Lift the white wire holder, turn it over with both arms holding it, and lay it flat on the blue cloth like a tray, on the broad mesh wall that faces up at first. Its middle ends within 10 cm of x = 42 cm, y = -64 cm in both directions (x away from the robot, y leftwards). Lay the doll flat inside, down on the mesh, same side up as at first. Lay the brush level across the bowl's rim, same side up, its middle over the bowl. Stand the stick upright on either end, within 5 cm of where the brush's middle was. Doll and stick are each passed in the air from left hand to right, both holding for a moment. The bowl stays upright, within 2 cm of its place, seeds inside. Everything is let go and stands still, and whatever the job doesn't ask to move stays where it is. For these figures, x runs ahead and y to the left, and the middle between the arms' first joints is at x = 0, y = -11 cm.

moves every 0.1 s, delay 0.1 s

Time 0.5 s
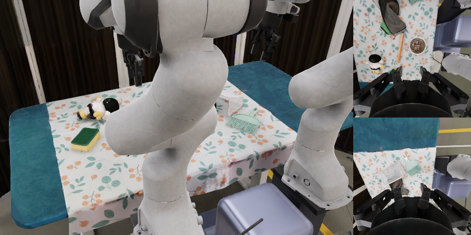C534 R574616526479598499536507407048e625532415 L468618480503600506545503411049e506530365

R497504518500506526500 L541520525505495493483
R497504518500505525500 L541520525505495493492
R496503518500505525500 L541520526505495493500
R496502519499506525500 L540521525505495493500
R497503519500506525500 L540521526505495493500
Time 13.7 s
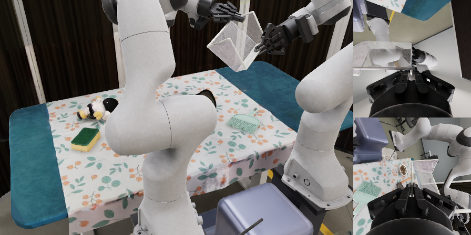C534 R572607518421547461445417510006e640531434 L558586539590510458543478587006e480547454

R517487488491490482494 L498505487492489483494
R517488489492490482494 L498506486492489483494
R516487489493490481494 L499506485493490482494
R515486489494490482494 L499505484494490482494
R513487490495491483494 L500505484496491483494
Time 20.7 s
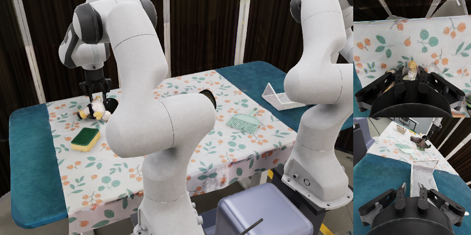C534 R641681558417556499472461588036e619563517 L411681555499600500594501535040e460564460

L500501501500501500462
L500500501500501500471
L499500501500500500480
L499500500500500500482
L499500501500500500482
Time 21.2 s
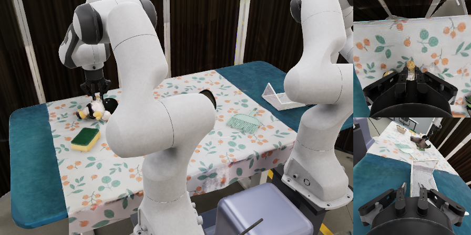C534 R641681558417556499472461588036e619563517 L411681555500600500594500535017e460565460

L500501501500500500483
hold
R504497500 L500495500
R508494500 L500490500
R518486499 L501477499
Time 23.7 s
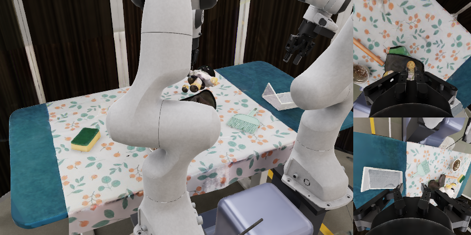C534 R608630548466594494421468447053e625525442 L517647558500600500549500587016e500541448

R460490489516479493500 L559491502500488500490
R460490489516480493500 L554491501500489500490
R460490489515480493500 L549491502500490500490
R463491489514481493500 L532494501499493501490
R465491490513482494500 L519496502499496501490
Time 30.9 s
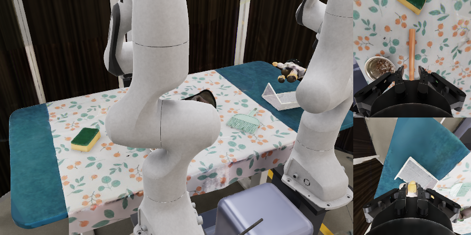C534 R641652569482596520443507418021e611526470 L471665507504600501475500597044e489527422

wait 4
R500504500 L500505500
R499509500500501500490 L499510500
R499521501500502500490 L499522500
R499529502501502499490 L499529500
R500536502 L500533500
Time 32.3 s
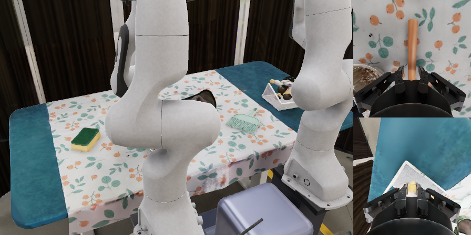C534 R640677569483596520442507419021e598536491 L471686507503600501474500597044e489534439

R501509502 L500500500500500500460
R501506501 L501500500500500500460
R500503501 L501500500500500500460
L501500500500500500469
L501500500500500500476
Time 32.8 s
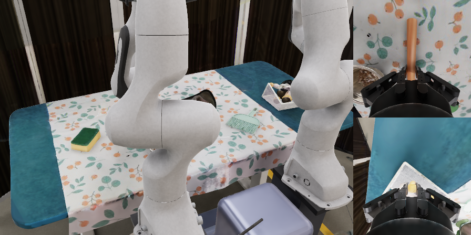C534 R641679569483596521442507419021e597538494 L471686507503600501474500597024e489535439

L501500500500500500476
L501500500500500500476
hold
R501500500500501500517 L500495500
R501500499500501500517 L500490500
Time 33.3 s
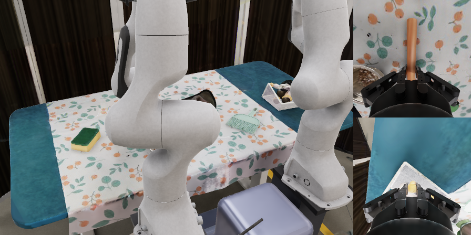C534 R641679569483596521441507419021e597538494 L471686508503600501474500597024e489534438

R501495498500500500517 L500476499
R501490497500500500508 L499466498
R503477494499499500500 L499458498
R505468491499498500500 L498456497499500499490
R505458489499491500500 L494458497501498495490
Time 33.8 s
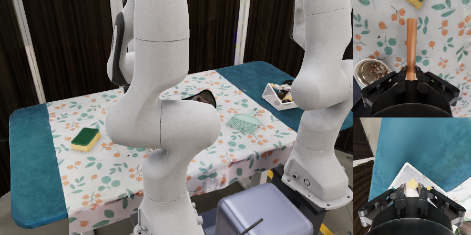C534 R642673568484596521442508419037e599535489 L471672508504600501474500597024e489529427

R506455487499485500500 L490460498503497491490
R498463486498480499500 L485465498505496485490
R489472485498475498500 L484466498506495482490
R472491485498474497500 L482466499508495480490
R462502485498474497500 L482466498508495480490
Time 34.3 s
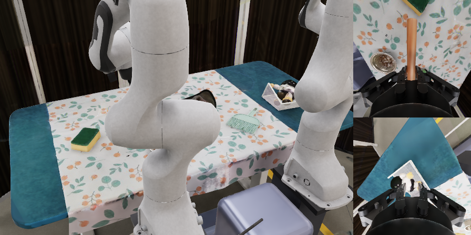C534 R640655563480597513475508403037e612526469 L465652507525596511466498594024e486524412

R455512484498474497500 L482467499508495480490
R454513486499474497500 L482467500507495480490
R455512487500474498500 L484469500507495482490
R455512486499474498500 L485472499507496484490
R455512486499474497500 L490482500505498489490
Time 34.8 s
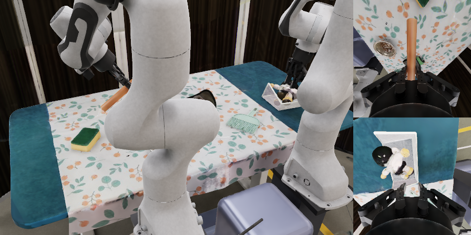C534 R615661555481598500531506405037e612525465 L455634507556578529454499589024e482524406

R454512486499474497500 L494488500503499493490
R456513486499475497500 L498495502
R456513486499474497500 L500498501
R459512488499476497500
R461511489499478498500
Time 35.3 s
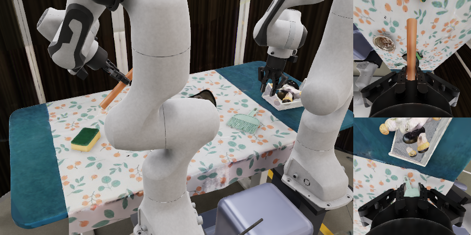C534 R592667548488599491569502428037e606525467 L453631507560574531453500588024e481524406

R475507493499485499500
R484504496500491499500
R496501498500496500500
hold
hold
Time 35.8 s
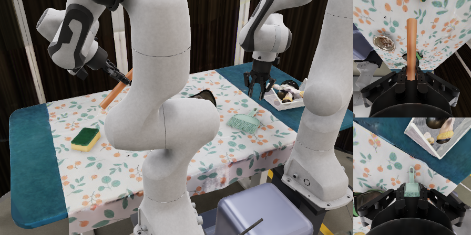C534 R582669545492599489583500444037e600526469 L453631507560574532453500588024e481524406

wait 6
R499504500
R498509500
R497520499500498499500
R495527500500497499500
R494531499
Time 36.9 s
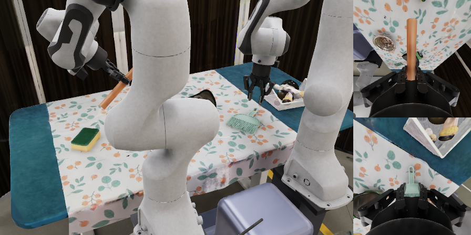C534 R581676544493599488584499446037e594528473 L453631507560574532453500589024e481524406

R495530500501499500500
R497524500
R498518500
R498510501
R500505501
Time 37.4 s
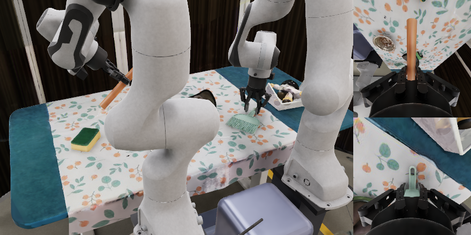C534 R580687543493599488585500447037e583533480 L453631507560574532453500589024e481524406

R500503501500500500463
R500502501500500500463
R500502501500500500466
R500501501500500500476
R500501501500500500478
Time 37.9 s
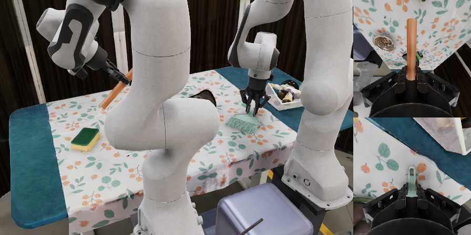C534 R580687543493599488585500447022e583534481 L453631507560574532453500589024e481524406

R500501501500500500478
R500496500500500500478
R500490500
R498475498
R495463495
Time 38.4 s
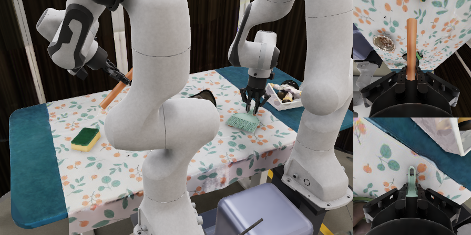C534 R579685544493599488585500447022e585532479 L453631507560574532453500589024e481524406

R482461485
R472466478
R457480468500502499490
R450489465500503499490
R446498462
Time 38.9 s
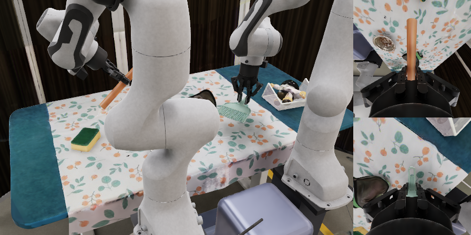C534 R565669534492599488584500445022e601525465 L453631507560574532453500589024e481524406

R445500464501502499490
R445500463500503500490
R445499463
R445500464500502500490
R445500465501503500490
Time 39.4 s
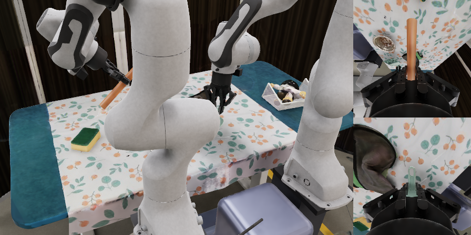C534 R536669513492599488582500443022e596525461 L453631507560574532453500589024e481524406

R444500464500503500490
R445500464
R447501467500502500490
R448503467500503500490
R461508476
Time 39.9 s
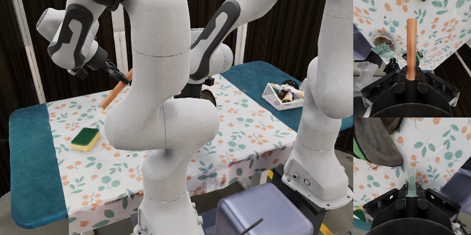C534 R507669494491599489580500440022e584527458 L453631507560574532453500589024e481524406

R473513485
R490516496
R496514499
R500508500
R500503501
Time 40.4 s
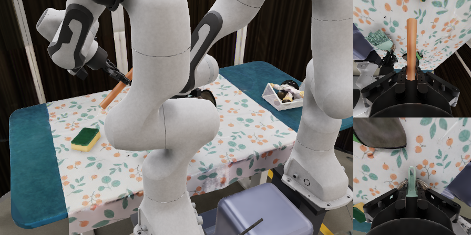C534 R497676488492599489579500439022e573531457 L453631507560574532453500589024e481524406

hold
hold
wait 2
R500500500500501500516
R500500500500501500516
R500494500500500500516
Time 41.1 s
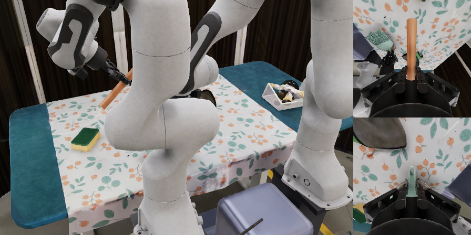C534 R497676488491599489579500438025e573531457 L453631507560574532453500589024e481524406

R501489500500500500508
R501473503499501501500
R501462507498502502500
R499449516494505507516
R498446523491507510516
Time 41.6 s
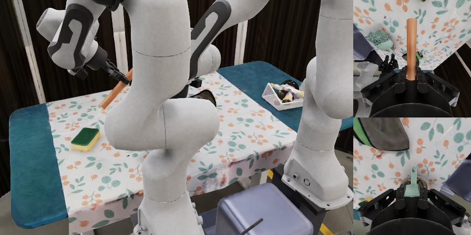C534 R496664490487598487577502436039e582527456 L453631507560574532453500589024e481524406

R496443529489508513513
R495443529488509514500
R493443529488509515500
R495443530488508515500
R491444530488508515500
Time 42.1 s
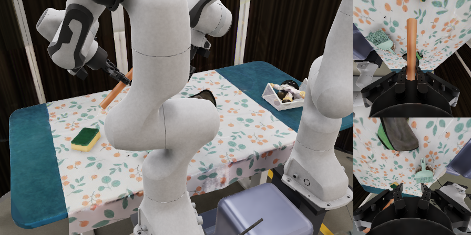C534 R493633506459587473564506423054e599524457 L453631507560574532453500589024e481524406

R488444529487508515500
R480452526489508513500
R475458523490507512500
R477475514493505508500
R485486509495503505500
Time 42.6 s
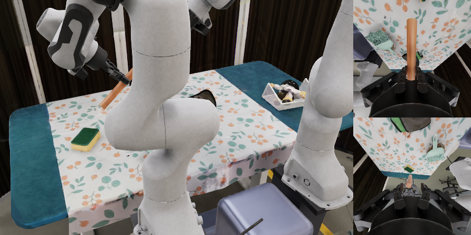C534 R483606521434567465550504413054e601524459 L453631507560574532453500589024e481524406

R495495503498501502500
R499497500
hold
hold
R498504498
R494507497
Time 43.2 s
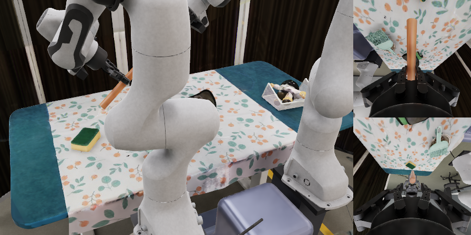C534 R481605521433565465549503413054e598524460 L453631507560574532453500589024e481524406

R486514493
R479518491
R477521489
R477520491
R482515493
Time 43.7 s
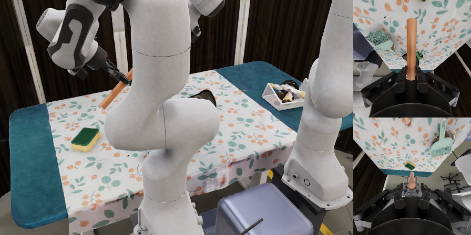C534 R472614516433565464549503413054e591525461 L453631507560574532453500589024e481524406

R485512495
R492506497
R496503499
R498500500500501500460
R498500500500501500460
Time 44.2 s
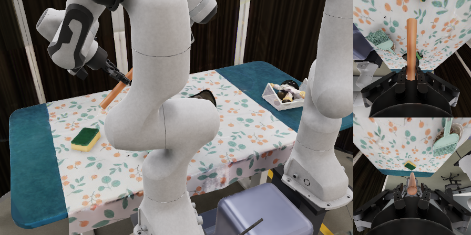C534 R468618514433565465549503413052e587526461 L453631507560574532453500589024e481524406

R499500499500500500460
R499500499500500500460
R500500500500500500470
R500500501500500500475
R500500500500500500475
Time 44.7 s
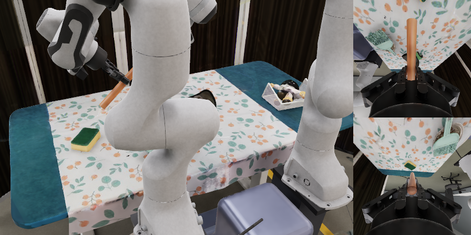C534 R468618514433565465549503413025e587526461 L453631507560574532453500588024e481524406

R500500500500500500475
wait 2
L500500499500500500526
L500499499500500500526
L497496498500500500525
L493494498500500500517
L487487494499500500508
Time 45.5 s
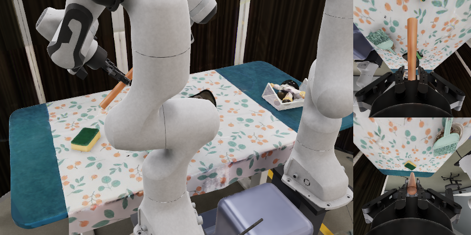C534 R468618514433565465549503413025e587526461 L453630506560573532454500589050e481524405

L483481492
R507500501500500499490 L477473489
R515500503501500497490 L475471487
R536500506504500493490 L477474488
R550499508505500490490 L481478490
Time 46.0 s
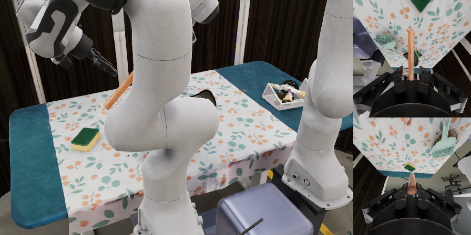C534 R472618516435568466549503413025e590526461 L443618501560573532454500589050e481524401

R563499508506500488490 L488487494
R566500509507500487490 L491492497
R567500510507500486490 L496497499
R566500510507499486490 L498499500
R566500510506499487490
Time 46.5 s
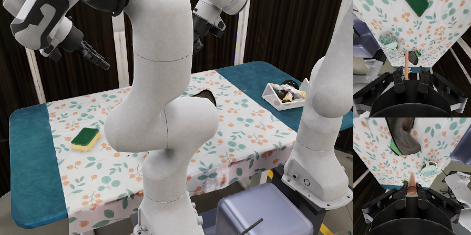C534 R504618522452584475550503413025e610523455 L439612499560573531454500589050e480524400

R566501510507500487490
R566501509507500487490
R566500509507500486490
R566500510507500486490
R566501511507500486490
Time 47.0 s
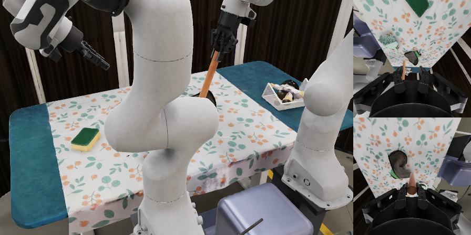C534 R539618528474595486551501414025e625525445 L438612498560573531454500589050e480524400

R564507509507499487490
R562513510507499487490
R551522508506500489490
R542526507505500491490
R524526504504499494490
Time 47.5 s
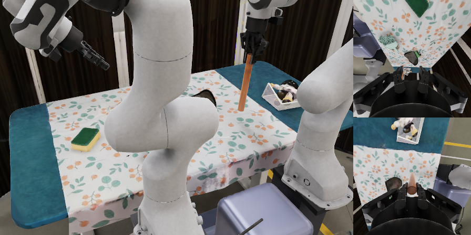C534 R570625534496600497551500414025e629527436 L438612499560574531454500589050e480524400

R513522503502499497490
R502514502
R501508502
R501503501
hold
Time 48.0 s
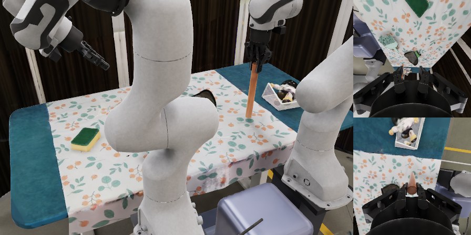C534 R575633535500600499552500414025e627526436 L438612499560574531454500589050e480524400

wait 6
R500502500
R500504500
R499506500
R499507501
R499507501
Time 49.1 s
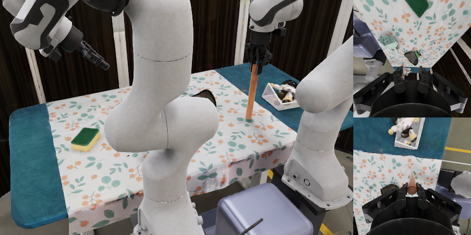C534 R575635534500600500552500414025e627526437 L438612499560574531454500589050e480524400

R500507500
R500506500
R500507500
R500500500
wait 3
R500500500500500500540
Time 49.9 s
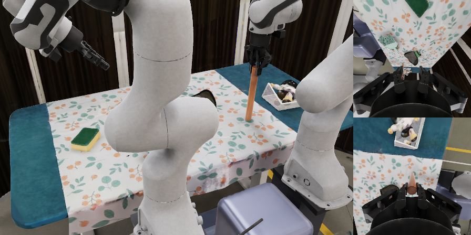C534 R575636535500600500552500414025e627526438 L438612499560574531454500589050e480524400

R500500500500500500540
R500500500500500500540
R500500500500500500536
R500494500500500500526
R500489500500500500517
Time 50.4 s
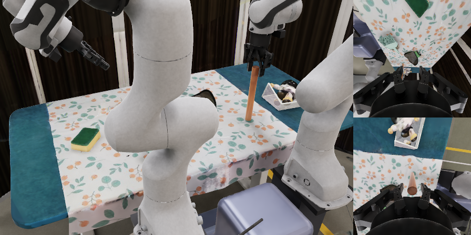C534 R575636535500600500552500414057e627526437 L438612499560574531454500589050e480524400

R500475499500500500508
R500465499
R500459499
R500461499
R499474499
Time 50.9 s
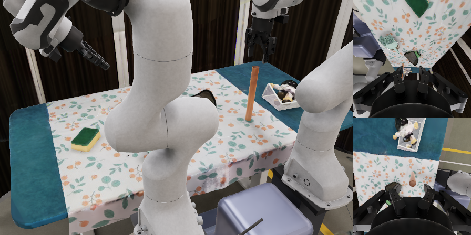C534 R576621535499600501552501415070e631528432 L438612499560574531454500589050e480524400

R499484499
R499495498
R499498499
hold
hold
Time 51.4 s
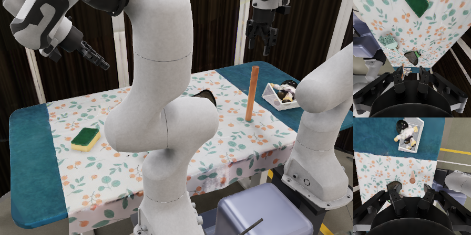C534 R576615535500600500552500415070e632528431 L438612499560574531454500589050e480524400

hold
hold
hold
hold
hold
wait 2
